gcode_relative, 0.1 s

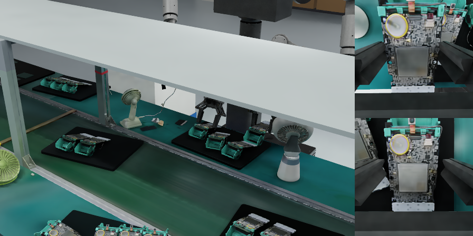R 294 0 50, 51 2 -86, 1 -100 -1, 73. L 322 285 130, 20 -1 -98, -1 -100 1, 65. Camera 1783 984 934, -71 -55 -43, -61 79 0

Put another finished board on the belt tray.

T1 G91 G1 X1.0 Y0.1 Z-3.3 A0.0 B0.0 C0.0 S74.2
T2 G91 G1 X0.0 Y0.0 Z0.0 A0.0 B0.0 C0.0 S54.1
